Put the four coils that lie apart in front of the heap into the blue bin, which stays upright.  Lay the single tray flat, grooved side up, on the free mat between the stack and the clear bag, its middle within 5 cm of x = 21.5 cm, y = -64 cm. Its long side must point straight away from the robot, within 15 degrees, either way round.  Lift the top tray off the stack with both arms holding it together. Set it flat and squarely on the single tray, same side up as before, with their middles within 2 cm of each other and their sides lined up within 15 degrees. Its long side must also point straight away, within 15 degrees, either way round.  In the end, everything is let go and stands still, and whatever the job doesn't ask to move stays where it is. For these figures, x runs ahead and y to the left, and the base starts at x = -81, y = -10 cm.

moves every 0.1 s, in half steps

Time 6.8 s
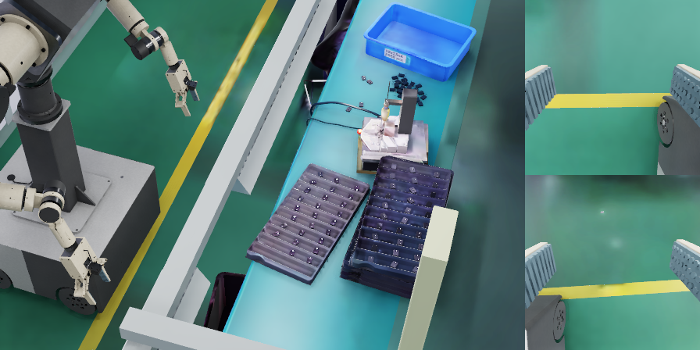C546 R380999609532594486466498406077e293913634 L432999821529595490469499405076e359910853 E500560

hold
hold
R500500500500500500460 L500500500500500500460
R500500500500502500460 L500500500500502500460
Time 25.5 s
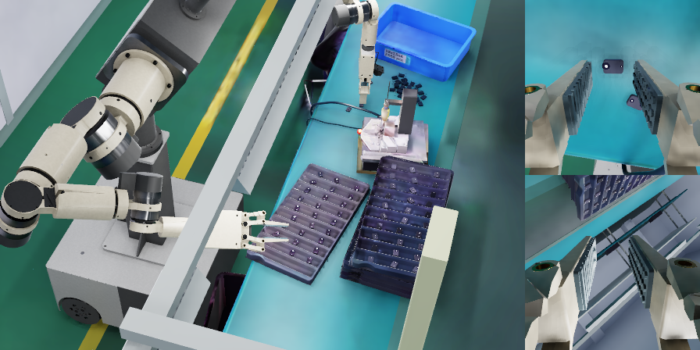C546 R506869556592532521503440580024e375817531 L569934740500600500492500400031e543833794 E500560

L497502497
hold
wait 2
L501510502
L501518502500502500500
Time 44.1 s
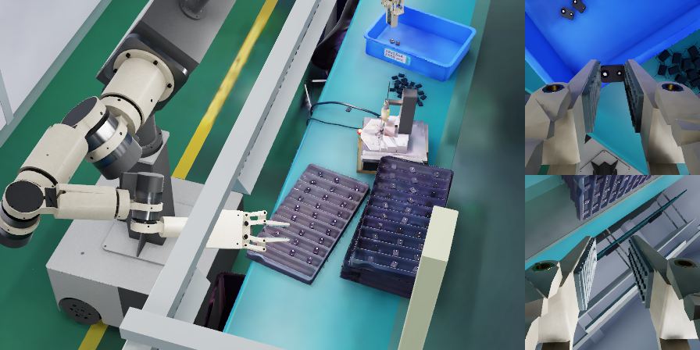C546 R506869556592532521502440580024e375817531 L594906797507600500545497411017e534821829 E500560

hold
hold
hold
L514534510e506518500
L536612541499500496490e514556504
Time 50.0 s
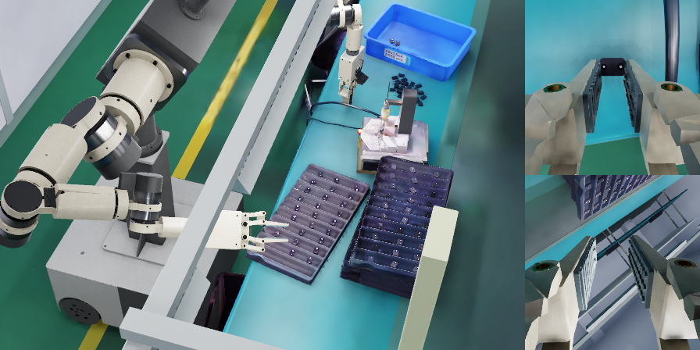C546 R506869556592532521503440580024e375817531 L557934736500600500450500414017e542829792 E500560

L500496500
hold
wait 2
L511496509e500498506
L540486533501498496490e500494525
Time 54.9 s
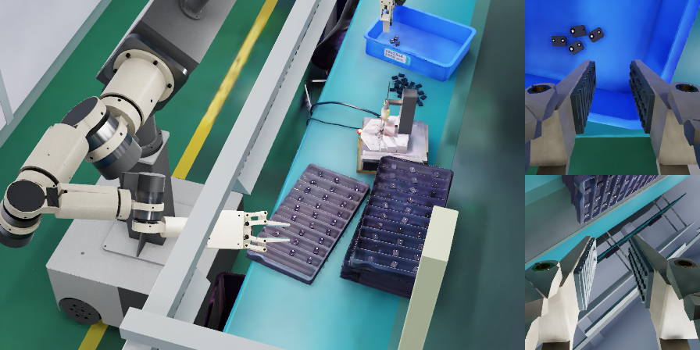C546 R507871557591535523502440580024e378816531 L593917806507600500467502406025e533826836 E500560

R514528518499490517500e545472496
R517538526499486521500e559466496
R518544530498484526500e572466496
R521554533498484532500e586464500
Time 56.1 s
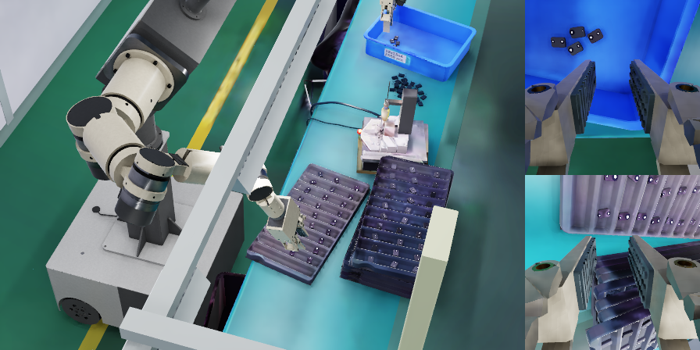C546 R518910583530591529525464590024e442804543 L593917806507600500467502406025e533826836 E500560

R518562574483502531500e615532568
R517558579481502527500e606538575
R514552582483506525500e595544579
R511546585485508519500e580546579
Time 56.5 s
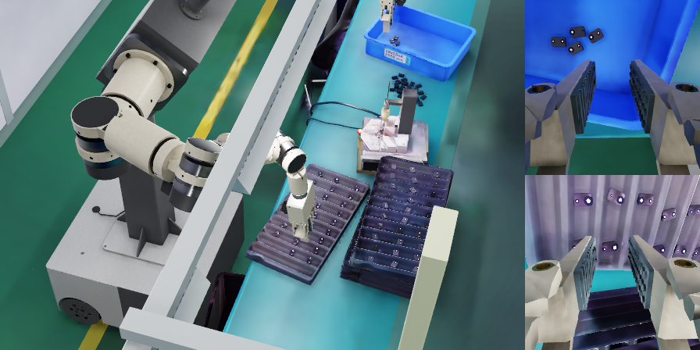C546 R521922599511598515535482592024e464812559 L593917806507600500467502406025e533826836 E500560

R507542588486508515500e568546579
R502534585487510513500e557546578
R499528580489510510500e545542574
R496522573490508507500e536538566
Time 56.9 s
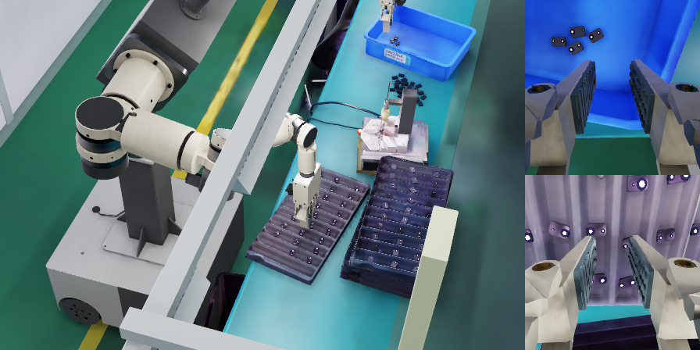C546 R522928616503600504544495590024e475821575 L593917806507600500467502406025e533826836 E500560

R496518564494508506500e527532557
R496514552495506504500e519526546
R496508539496504501500e512518532
R497504524e506510519
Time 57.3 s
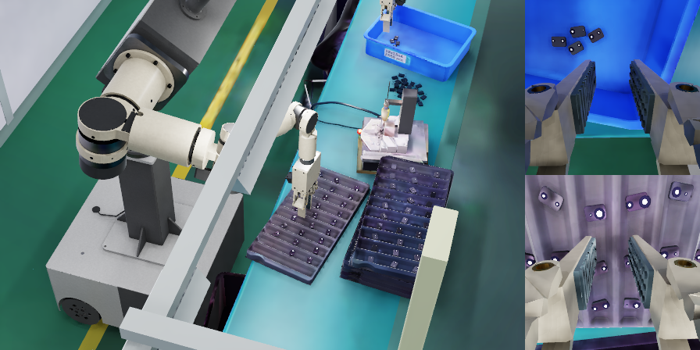C546 R521931626500600500547499588024e479826583 L593917806507600500467502406025e533826836 E500560

R499502509e502504508
hold
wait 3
R502510499
R504518499
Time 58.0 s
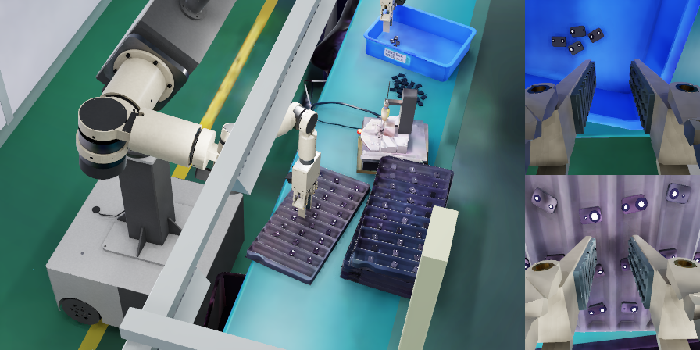C546 R521932626500600501548499588024e480827584 L593917806507600500467502406025e533826836 E500560

R503518497e502496520
R501516497e501490523
R503514497
R500512500
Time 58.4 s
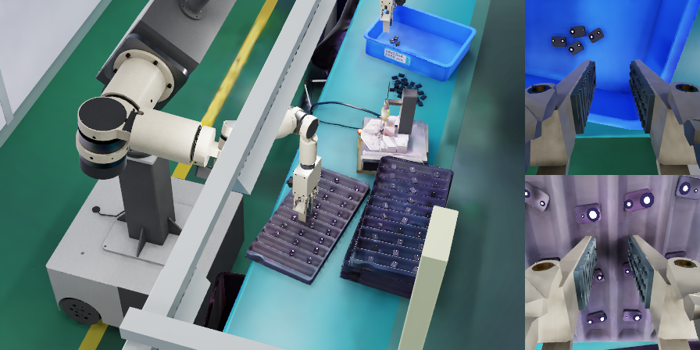C546 R521936626500600501548499588024e480826587 L593917806507600500467502406025e533826836 E500560

R500510500
R500508500e500494515
R500504500498500501476e500492515
R502498499498500501476
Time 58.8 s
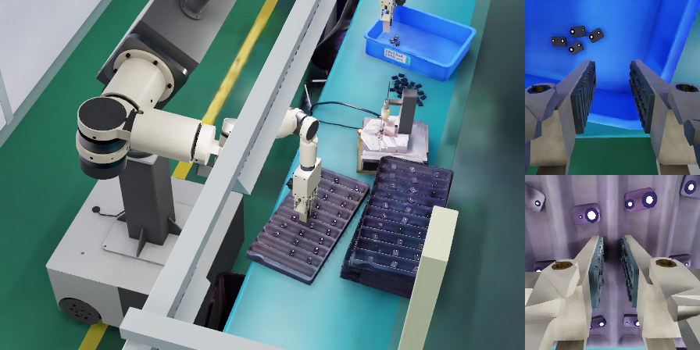C546 R521937626500600500548500588012e480826588 L593917806507600500467502406025e533826836 E500560

R501498502500500500487
R500500500500500500489
R500500500500500500489
R500500500500500500489
R500488500
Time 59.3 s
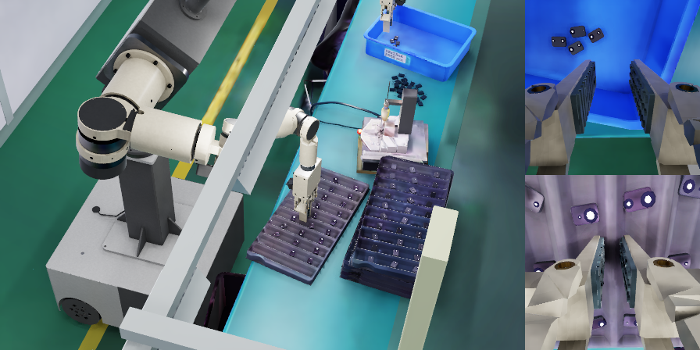C546 R521937626500600500548500588011e480826588 L593917806507600500467502406025e533826836 E500560

R500476500
R500470500
R500472500
R502484499
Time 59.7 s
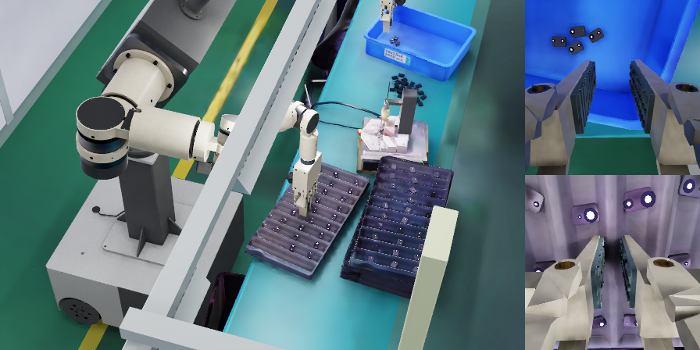C546 R521931626500600500548500588011e479823588 L593917806507600500467502406025e533826836 E500560

R502496499e499488509
Re499490509
hold
hold
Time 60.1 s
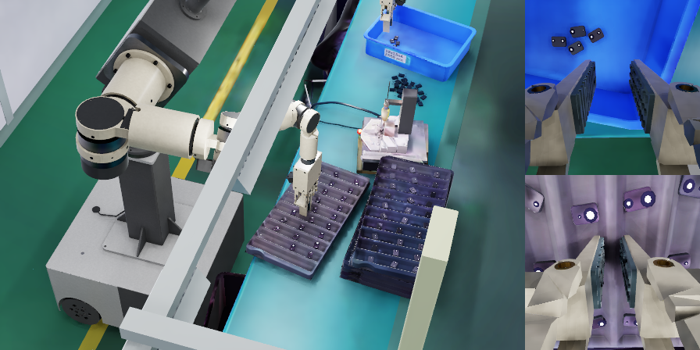C546 R521931626500600500548500588011e479821589 L593917806507600500467502406025e533826836 E500560

hold
hold
hold
R494498489500496500490 L498498488501500497500
R491498480500492500490 L495498477501500496500
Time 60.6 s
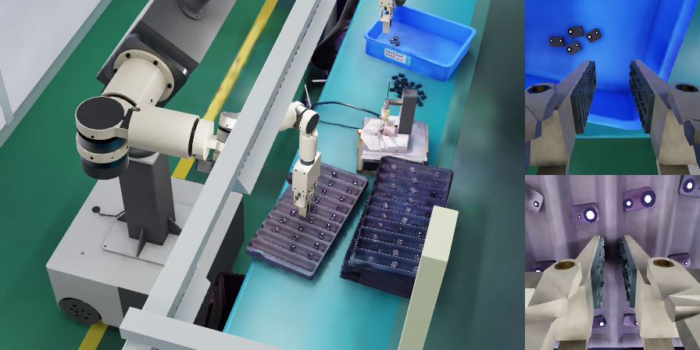C546 R521931625500600500546500589011e479821588 L592917805508600501467503406025e532826836 E500560

R490500474500490500490 L493496473501500496500
R488500475500490500490 L493494473501498496500
R490500476500492500490 L493494473501500496500
R490500476500492500490 L494496475500500494500
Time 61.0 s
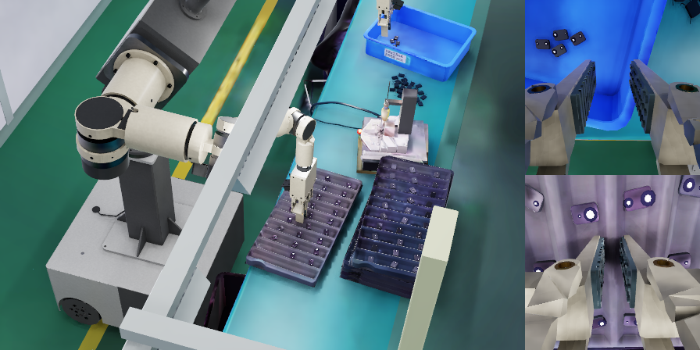C546 R518931619500600500539500592011e477820583 L591916799511599501468505406025e532825836 E500560

R490498474500492500490 L494496475
R490498474500492500490e491484484 L493496473501500496500
R490500474500492500490e491486484 L493494473500498494500
R491500473499492498490 L494494475
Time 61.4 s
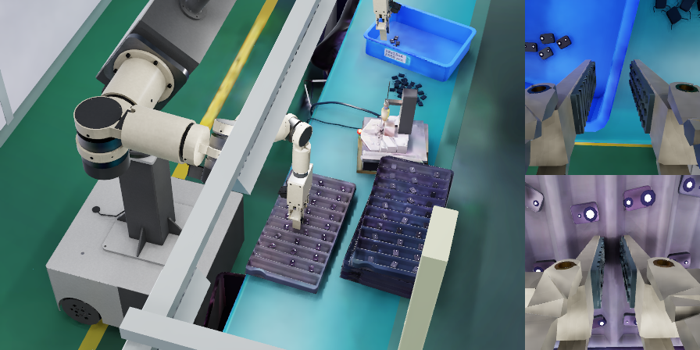C546 R516931614500600500533500594011e476817579 L589916793515599502469506405025e532824835 E500560

R490500474500492500490 L494496475501500496500
R490498474500492500490 L493496473
R490498476500492500490 L493496473501500496500
R490500474500492500490 L493496473500498494500
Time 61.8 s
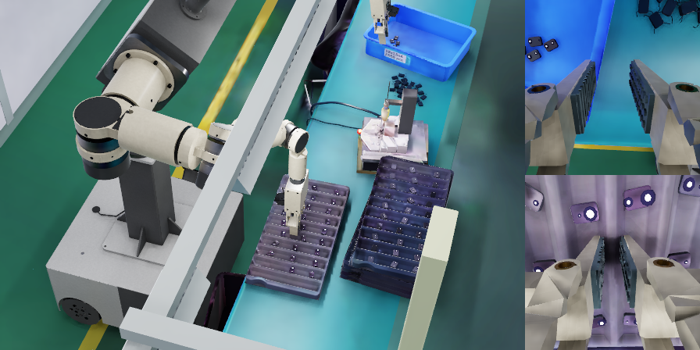C546 R514931609500600500527500596011e473816574 L588915788518598502470508405025e533823833 E500560

R492500475500492500490 L493494473
R491498473500492500490 L493494473501500496500
R491498473500492500490 L493496473500500494500
R491500473500492500490 L493496473501500496500
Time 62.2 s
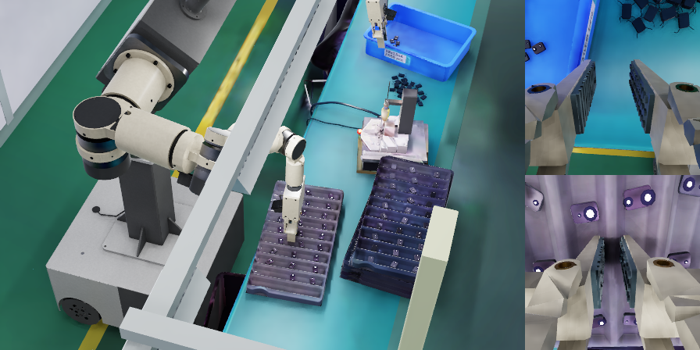C546 R512931603500600500521500598011e471816569 L586914782522598502471509405025e534822831 E500560

R491500473500492500490 L494496475501500496500
R492500475500492500490 L494496475501500496500
R492500475500492500490 L494494475501498496500
R491500473500492500490 L493494473500498494500
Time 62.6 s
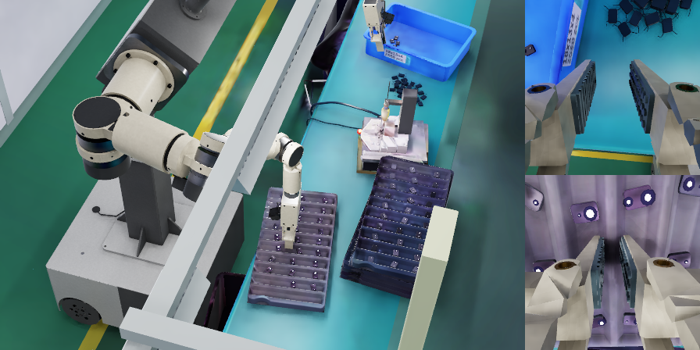C546 R510931597500600500514500599011e469815565 L585913777525597503472510405025e535820828 E500560

R493498473500492500490 L493496473
R493498473500492500490 L493496473501500496500
R494500475500492500490 L493496473
R494500475500492500490 L493496473501500496500
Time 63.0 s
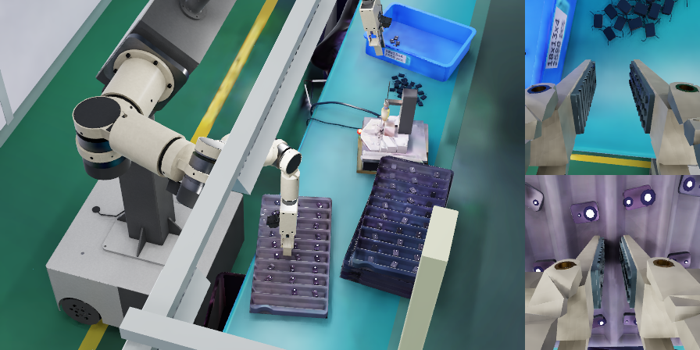C546 R509931592500600500508500600011e467815561 L583912771528596504473512404025e536819824 E500560

R494500475500492500490 L493496473500498494500
R494500475500492500490 L491496473
R495500472500490500490 L493496473501500496500e505506484
R496500474500490500490 L494496475e508508485
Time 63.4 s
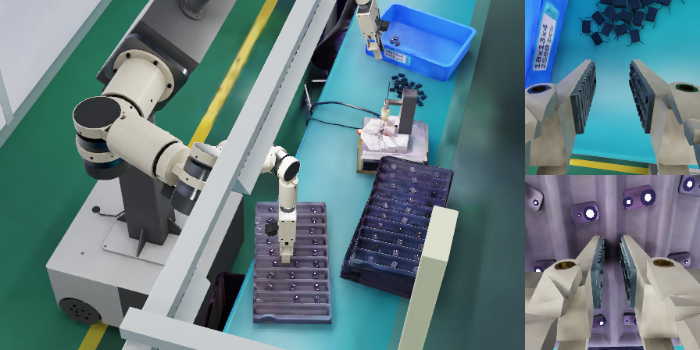C546 R508931586500600500501500600011e464815557 L582912765532595504474513404025e537819820 E500560

R496500474500490500490 L492498475501500496500
R498498473500490500490 L493496473500498494500
R498498473500490500490 L491496473
R498500473499490498490 L491496473501500496500
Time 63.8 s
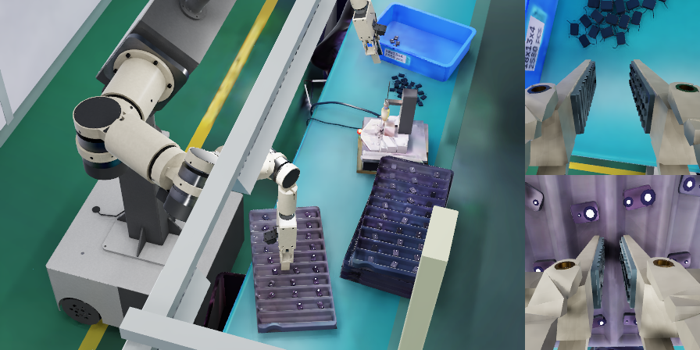C546 R507931580500600500492500600011e462816553 L580911760535594505476514404025e538818815 E500560

R498500473499490498490 L493496473
R498500473500488500490 L493496473501500496500
R500500473500486500490 L494496475500498494500e506508479
R500500473500486500490 L491496473500500494500e506512479
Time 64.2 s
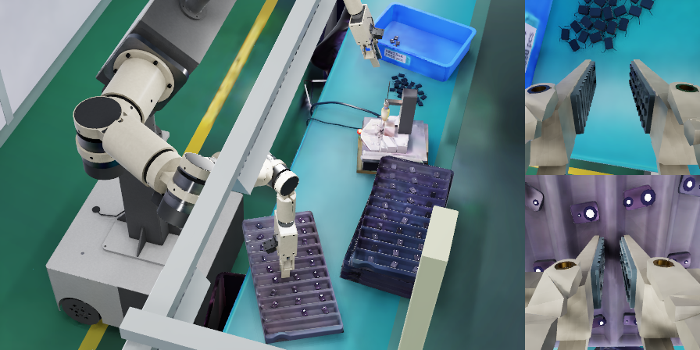C546 R507931574500600500482500598011e459817550 L579910754539592505477515404025e539818810 E500560

R500500473500488500490 L491496471
R502500474500488500490 L494496475501500496500
R503500476500486500490 L494496475
R503500478500486500490 L491496473501498496500
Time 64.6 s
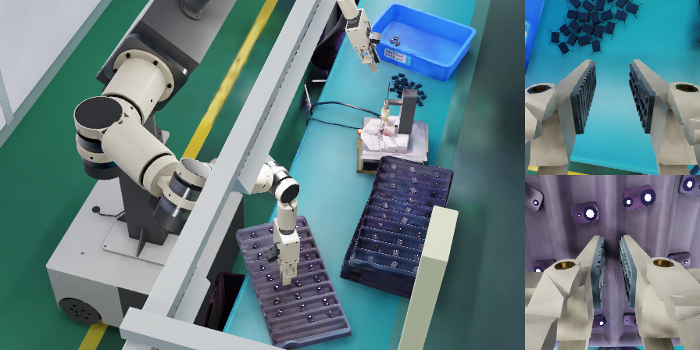C546 R507931569500600500472500596011e457818547 L577909749541591506478516404025e539818805 E500560

R503498476500486500490 L493496473500498494500
R503498476500486500490 L493496473
R503500478500486500490 L492496475501500496500e502510474
R505500477500484500490 L494496475e502510472
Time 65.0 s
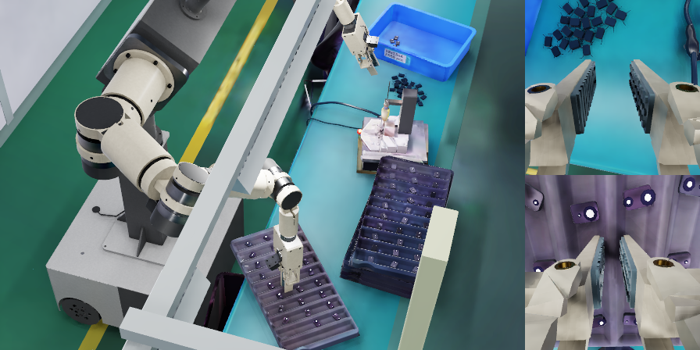C546 R508931564500600500461500592011e456819546 L576908743545589507479518404025e539818799 E500560

R507500475500482500490e501496504 L491498471501498496500
R507500475500482500490e502494506 L493496473500498494500
R509498476500484500490 L493496473
R508500479500484500490 L491496473501500496500
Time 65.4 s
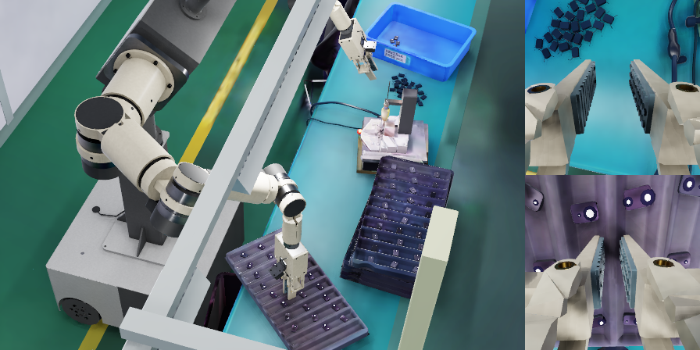C546 R510931559500600500449500586011e456819546 L574908737547588507481518404025e539818792 E500560

R508500479500482500490 L491494473500498494500
R508500479500482500490 L493494473501498496500
R507500481500484500490e504496507 L494496475501500496500
R509500482500484500490e507494510 L494496475501500496500e497508472
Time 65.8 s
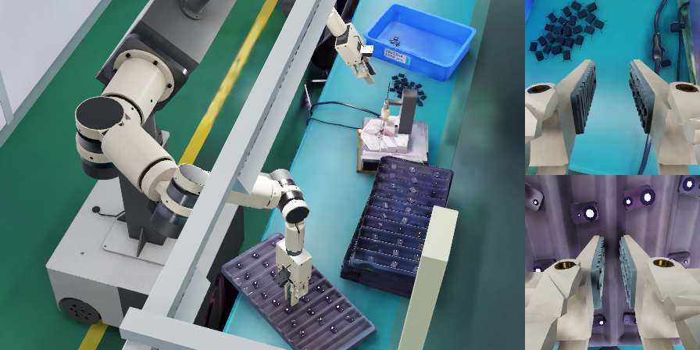C546 R511931554500600500438500578011e456820546 L573907732551586508482520404025e538818785 E500560

R510500480500482500490 L493496473501500496500e497508470
R509504482500482500490 L491496471501500496500
R509504482500482500490 L492496475501498496500
R509504482500482500490 L494496475501498496500
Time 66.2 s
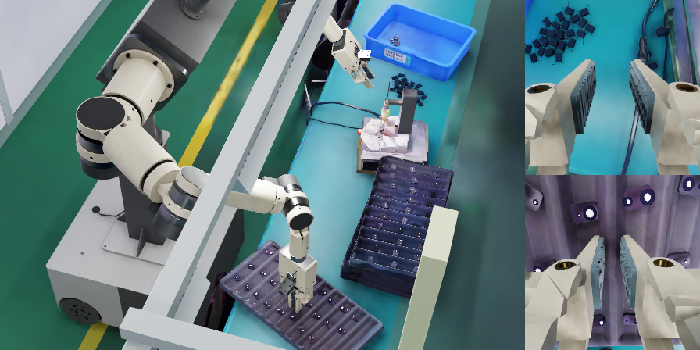C546 R513932550500600500427500568011e458822546 L572906726553584509484521404025e536818779 E500560

R510506484500482500490e510500511 L493496473501500496500
R510506484500482500490e513498515 L491496473500500494500
R511504482500482500490 L492494475
R513508483500478500490 L493494473501498496500
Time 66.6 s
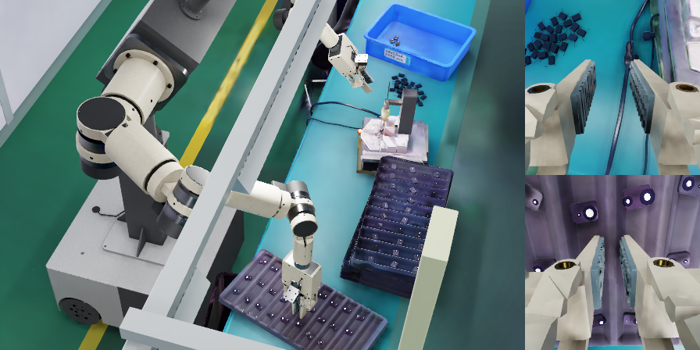C546 R516933546500600500418500557011e460824548 L570905721556582510485522403025e534818772 E500560

R515510482500476500490 L493496473
R513510481500476500490 L492496475501500496500
R513508483502476499490e516504518 L491496473500500494500
R515506482502476499490e520502523 L493496473500498494500
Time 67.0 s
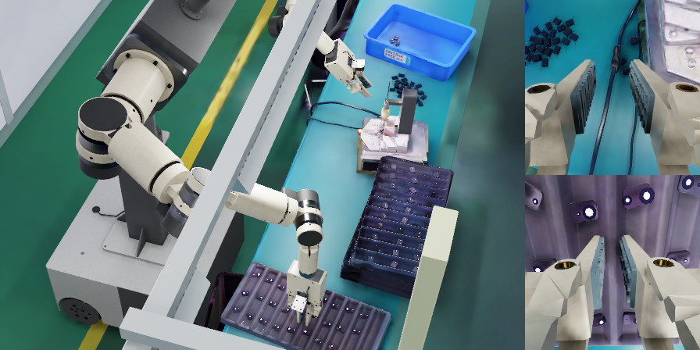C546 R518936542500600501408500540011e462827550 L569905715559580510487522403025e531819765 E500560

R517502480497478499490 L494494475
R514504485500478500490 L492496475501500496500
R512502486500476500490 L491496473
R508504493500488500490 L491496473501500496500
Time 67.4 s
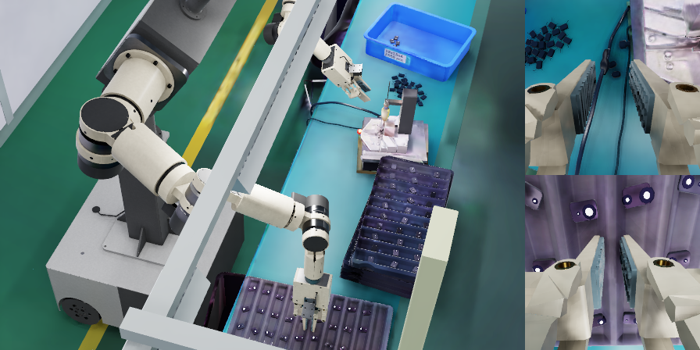C546 R521936539500600500403500524011e465830552 L567904709562578511488523403025e527820759 E500560

R502506499e512496519 L493494473500498494500
R501502502500500500514e511490520 L493494473
R499500498498498501514 L492496475501500496500
R500500500500498500512 L492498475500500494500
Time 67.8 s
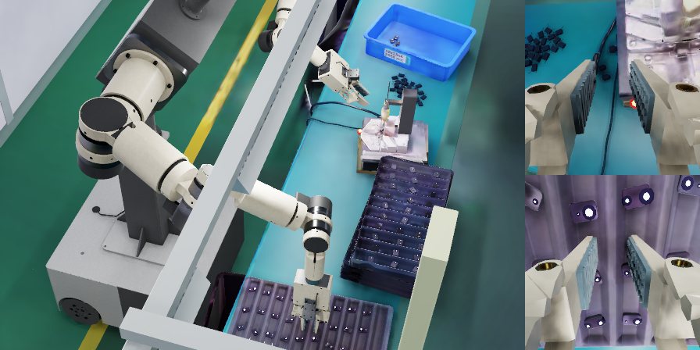C546 R521937539500600500403500524023e466829554 L566903704564576512490524403025e523821753 E500560

L491498473
R500488500 L491496473501498496500
R500476500 L491496473e483522474
R500472500500486500500 L491498473501500496500e484524478
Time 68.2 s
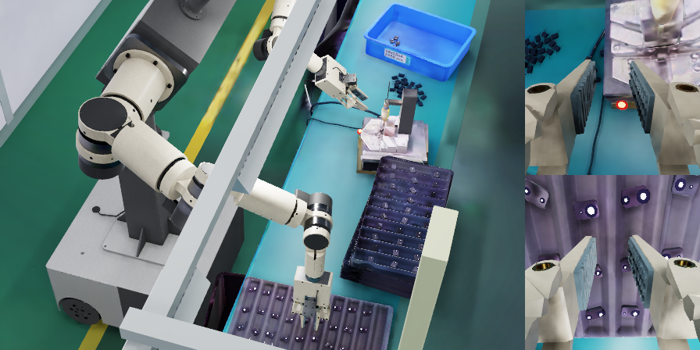C546 R521934539500600500402500521024e466827554 L564902698567573513492524403025e519824748 E500560

R500474500500470500500e497478505 L492500475501500496500
R502484499500480500500e501484508 L495498485
R501486497499482498500 L496498487501500497500
R500482500500474500500 L494498483
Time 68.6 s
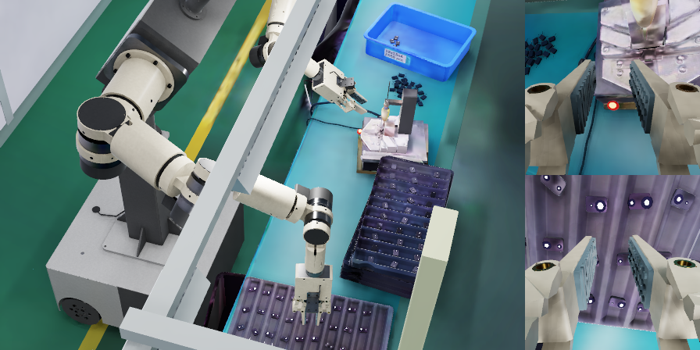C546 R521930539500600500400500503024e465824554 L563901694569572513493525403025e516826744 E500560

R500482500500478500500 L494498483501500497500
R503480501500472500500 L498490492e499514496
R500474500500464500500 L499482498e508508504
R500472500502464499500 L498482501
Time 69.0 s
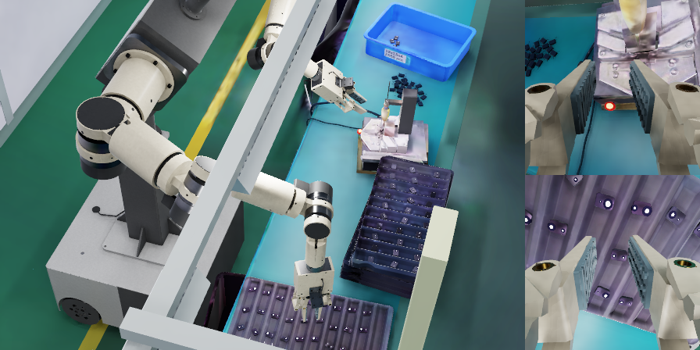C546 R521925539500600500402500479024e464822554 L563899693569571514493526404025e515828743 E500560

R500472500500464500500 L500480500
R502474499499464498500e499478509 L500480500
R502472499500462500500e499478511 L500478500
R501482497500480500500 L500488500
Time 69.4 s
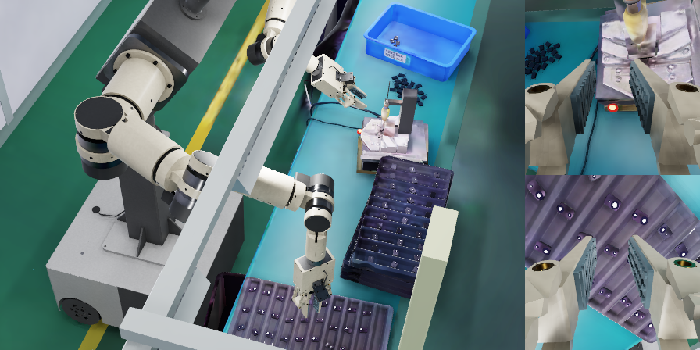C546 R521919539500600500411500454024e464819554 L563895693569571514493526404025e515825743 E500560

R503496501
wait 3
B504496496
B507493491
B511490488
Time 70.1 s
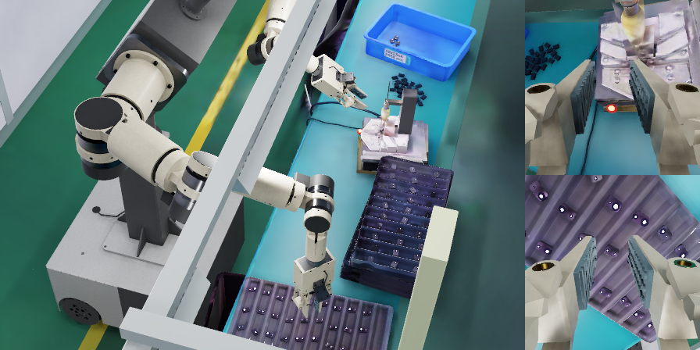C546 R521919537500600500411500454024e463819553 L563894691569571513492526404025e516825742 E500560

B513487485
B514486483
B514486483
B514486483
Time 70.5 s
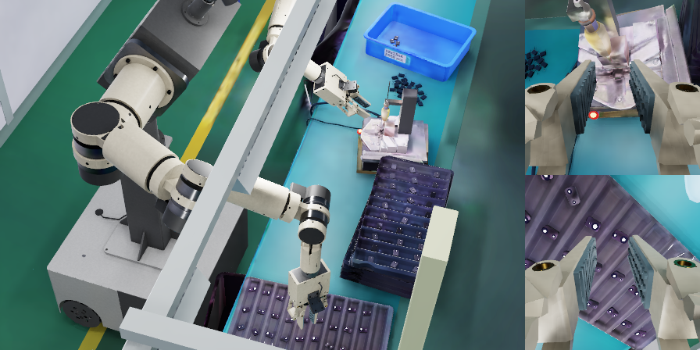C546 R518919529500600500410500457024e461819547 L564894682570571511489526404025e519825734 E500560

B514486483
B515487483
B515487483
B515487483
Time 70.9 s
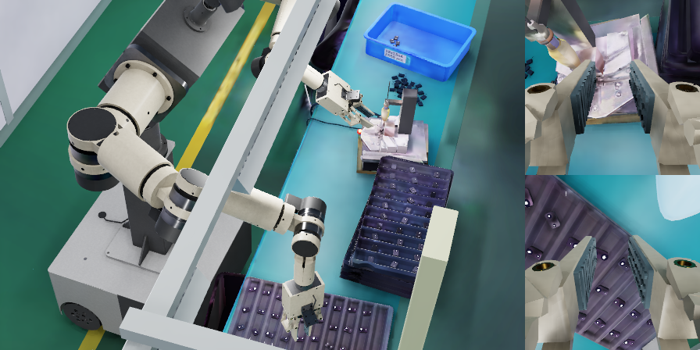C546 R514919521500600500408500460024e458819541 L566894672570571509486526404025e522825726 E500560

B514486483
B514486483
B514486483
B514486483
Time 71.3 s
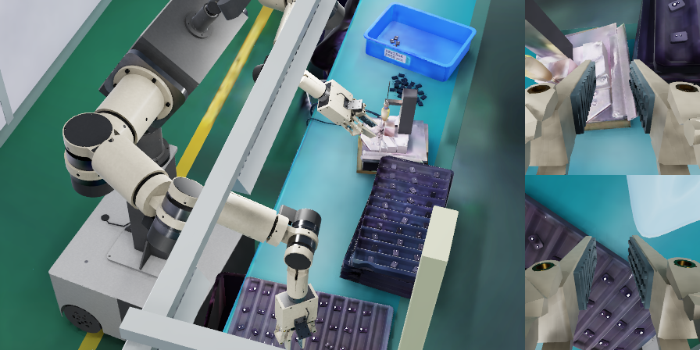C546 R510919513500600500407500463024e454819535 L567894663570571507483526405025e525825718 E500560

B515486483
B515487483
B515487482
B514487482
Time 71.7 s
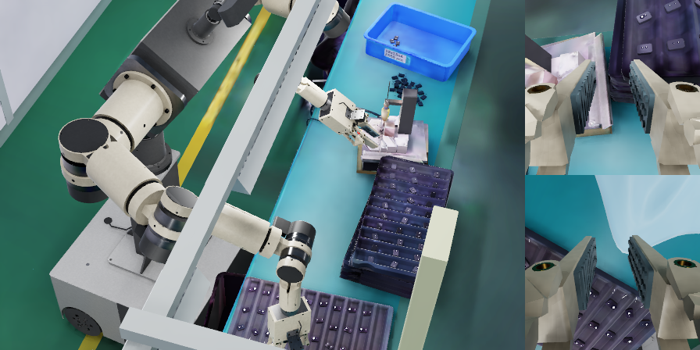C546 R506919505500600500406500466024e451819528 L567894653570571504480526405025e527825709 E500560

B514486483
B514486483
B514486483
B515486483
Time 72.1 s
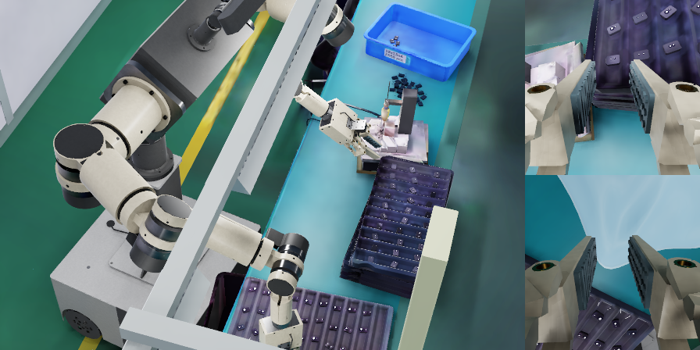C546 R502919499500600500405500469024e448819523 L567894644571571502478526406025e529825702 E500560

B515487483
B515487483
B514487483
B514486483
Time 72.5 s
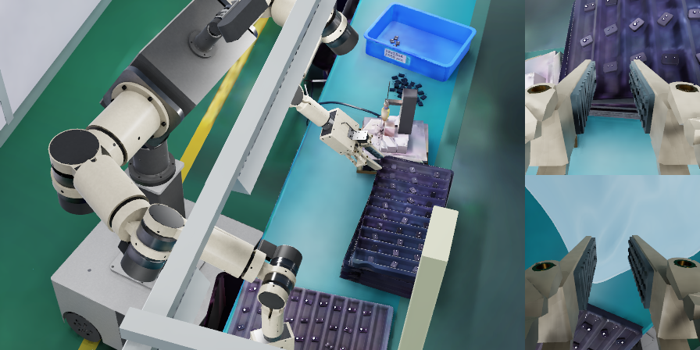C546 R497919490500600500404500472024e444819517 L568894633571571500474526407025e531825692 E500560

B514486483
B514486482
B511490487
B508494492
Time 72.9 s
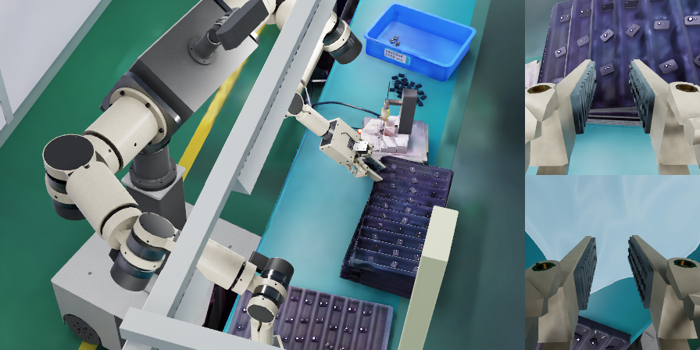C546 R492919483500600500403500475024e440819511 L567894624571571498471526408025e532825684 E500560

B504497495
hold
hold
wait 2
L505504485494500501500e502506499
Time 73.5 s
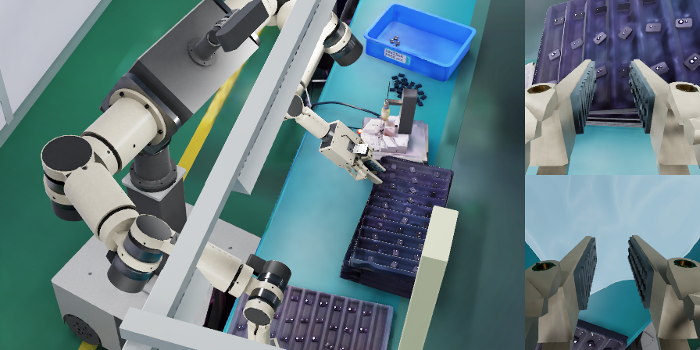C546 R491919482500600500403500476024e439819510 L567895622570571496471525408025e533826683 E500560

L518514452484500508500e506526499
L537524426474498511500e510546497
L552526424471496510500e511556498
L557522440476496507500e509552499
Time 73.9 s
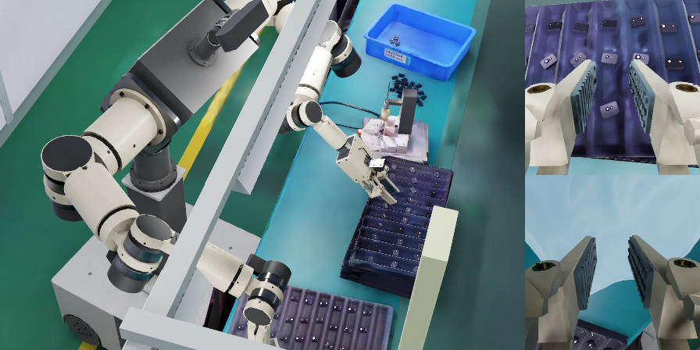C546 R491919482500600500403500476024e439819510 L576899607566574484471505404025e535834682 E500560

L540516466484498505500e504534500
L514508489e503512501
hold
hold
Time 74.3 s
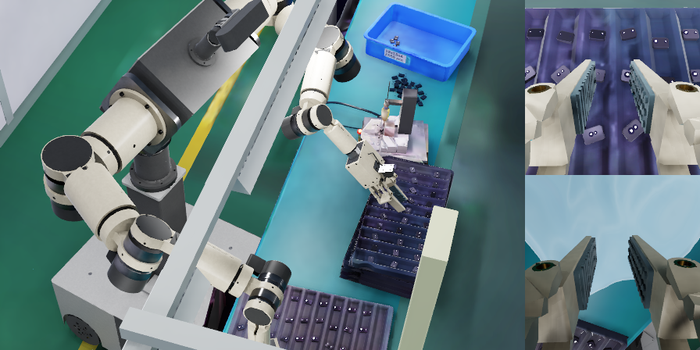C546 R491919482500600500403500476024e439819511 L580900604565574480471500404025e536838682 E500560

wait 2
R513500506497496499500e506498506
R550496521491484496500e525498522
R600490545483468492500e549500545
R640484576478454487500e565500568
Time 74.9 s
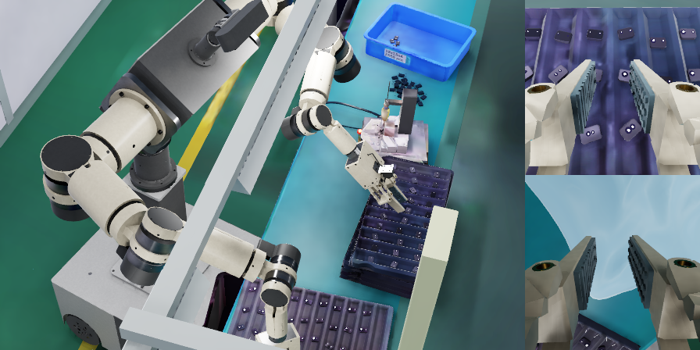C546 R507918489506599491409502459024e446819518 L579900603565574480471500404025e536838682 E500560

R668476610475444482500e572500587
R682466644475436478500e573498603
R680458676476434477500e565500615
R664452700476436477500e556502618
